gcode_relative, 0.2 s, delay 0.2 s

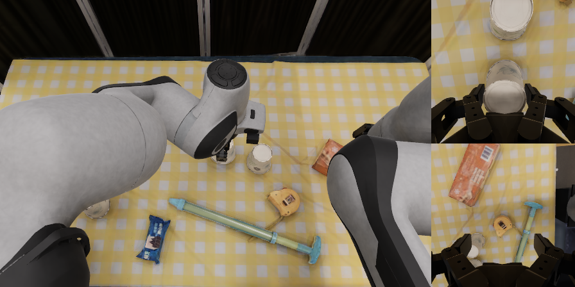R 329 -258 295, -1 0 -100, -100 3 1, 85. L 456 -7 96, 0 0 -100, -100 2 0, 56. Camera 150 -12 872, 37 3 -93, 8 -100 0

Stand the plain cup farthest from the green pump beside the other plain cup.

T2 G91 G1 X-0.1 Y-7.0 Z-5.2 A0.0 B0.0 C0.0 S55.9
